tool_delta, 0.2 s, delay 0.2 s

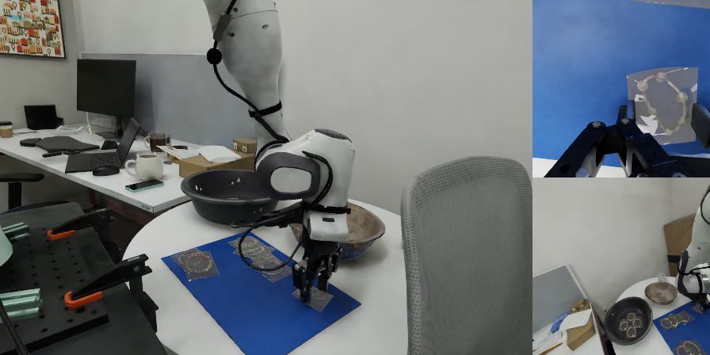R 124 433 576, 0 100 0, 73 0 68, 55. Camera 447, 2 30 95, 100 -5 0

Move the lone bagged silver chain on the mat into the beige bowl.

R504509446499499497461
